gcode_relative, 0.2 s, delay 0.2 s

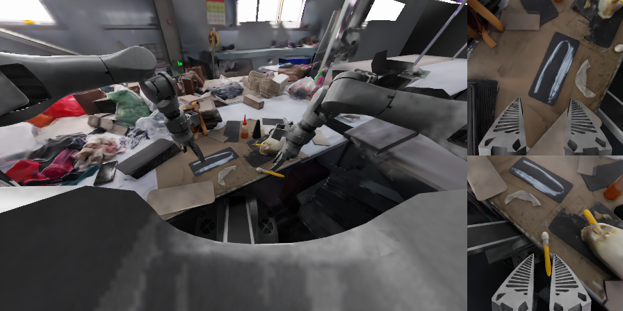R 198 -182 77, 10 24 -97, 92 -38 0, 44. L 239 224 99, 11 -8 -99, -56 -83 0, 119. Base. Head 0 44. Camera -238 23 561, 72 0 -69, 0 -100 0

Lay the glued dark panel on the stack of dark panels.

T1 G91 G1 X4.0 Y8.8 Z-8.9 A-0.1 B0.6 C1.2 S43.6
T2 G91 G1 X18.6 Y-22.1 Z-20.6 A0.7 B1.9 C-7.1 S118.7
